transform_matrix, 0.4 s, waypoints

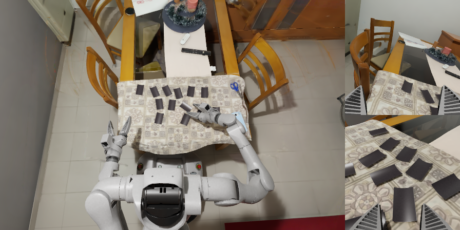R 488 -150 55, 47 59 -66, 78 -63 -1, 64. L 355 272 234, 94 1 -34, 12 -94 32, 119. Camera 23 -36 1333, 31 1 -95, 0 -100 -1
right matrix: 0.419 0.778 0.469 0.488 0.509 -0.629 0.588 -0.150 0.752 -0.007 -0.659 0.055; gripper: 0.064
left matrix: 0.315 0.125 0.941 0.355 0.339 -0.941 0.011 0.272 0.887 0.316 -0.338 0.234; gripper: 0.119

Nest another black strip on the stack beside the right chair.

right matrix: 0.396 0.790 0.469 0.519 0.530 -0.613 0.586 -0.120 0.750 0.017 -0.661 0.030; gripper: 0.066
